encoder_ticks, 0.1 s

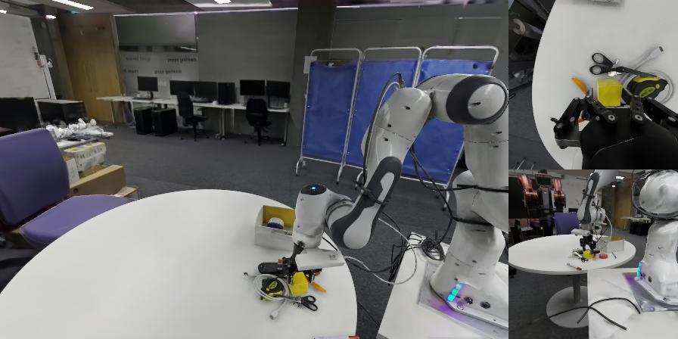R joints 32 22 3 -137 -4 160 79, 402 291 42, 0 1 -100, 65 76 0, 66. Camera 147 882 681, 58 -73 -37, -77 -63 4
2411,2298,2086,484,2008,3871,2942,66

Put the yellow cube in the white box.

2411,2319,2082,504,1996,3868,2932,26
